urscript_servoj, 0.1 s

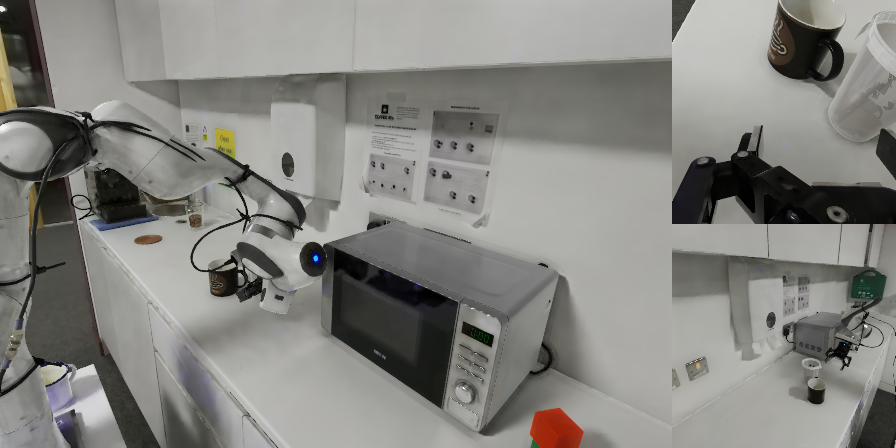R joints -10 11 -12 -123 57 100 31, 519 11 91, 8 83 -55, 98 5 21, 87. Camera 74 -784 571, 65 70 -31, 74 -67 4
servoj([-0.1770, 0.1863, -0.2024, -2.1480, 0.9923, 1.7538, 0.5357])
rq_move(1)

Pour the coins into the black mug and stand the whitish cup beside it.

servoj([-0.2056, 0.2660, -0.2074, -2.0903, 1.1000, 1.7190, 0.6176])
